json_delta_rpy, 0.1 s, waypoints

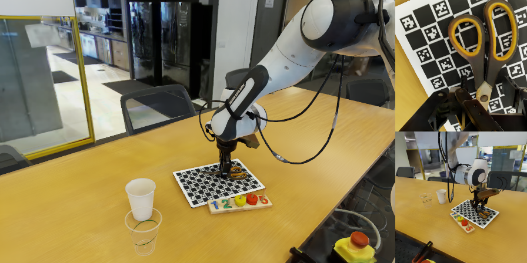R 586 -254 28, 6 -3 -100, -71 70 -6, 48. Camera 105 450 593, 60 -68 -42, -74 -68 4

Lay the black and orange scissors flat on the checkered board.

{"arm": {"position": {"x": -1.4, "y": 0.7, "z": 2.4}, "rotation": {"roll": 0.2, "pitch": 0.2, "yaw": -0.1}, "grip": 0.71}}
